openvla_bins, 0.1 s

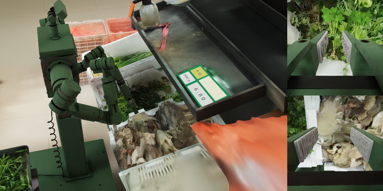R -51 72 1996, 33 69 64, 29 57 -77, 58. L -175 -21 2353, 25 73 63, 24 59 -77, 25. Camera 1399, 0 -80 -60

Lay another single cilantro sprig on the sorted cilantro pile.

128 128 128 128 128 128 180 121 130 129 128 126 128 81
